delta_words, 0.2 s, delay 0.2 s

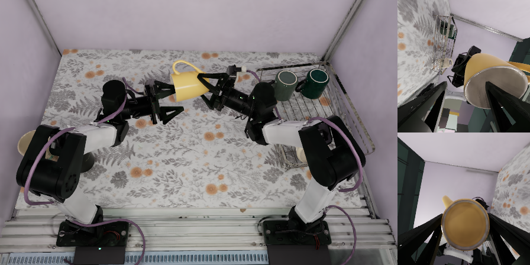R 35 667 557, -91 -14 40, -6 98 21, 70. L -29 700 524, 96 1 29, -7 -96 28, 71. Camera 939, 4 86 51, 100 -4 0

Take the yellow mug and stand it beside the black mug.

R right 3 up 9 near 1 tipaway 1 tipleft 1 close 41 L right 7 up 1 away 9 tipaway 1 open 1
